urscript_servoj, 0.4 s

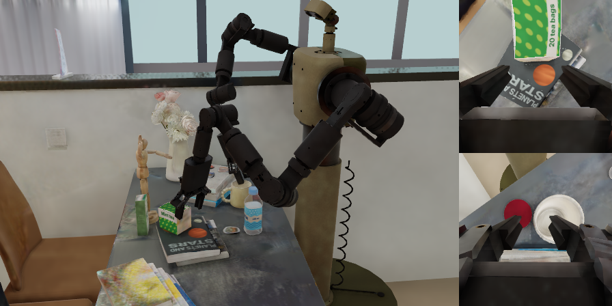R joints 18 106 -46 -80 -26 -48 87, 268 -116 93, -34 15 -93, 53 85 -6, 44. L joints -128 -87 136 -101 -31 109 -11, 489 213 125, 19 -18 -97, -71 -71 0, 76. Camera 492 1494 791, -10 -93 -34, -99 10 0
servoj([0.3107, 1.8480, -0.8005, -1.3971, -0.4502, -0.8397, 1.5177]) # right
rq_move(110) # right
servoj([-2.2335, -1.5110, 2.3663, -1.7701, -0.5340, 1.8958, -0.1928]) # left
rq_move(6) # left

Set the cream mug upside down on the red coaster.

servoj([0.2658, 1.8577, -0.8094, -1.3987, -0.4725, -0.8016, 1.5238]) # right
rq_move(255) # right
servoj([-2.2253, -1.5063, 2.3665, -1.7737, -0.5318, 1.8934, -0.1925]) # left
rq_move(2) # left
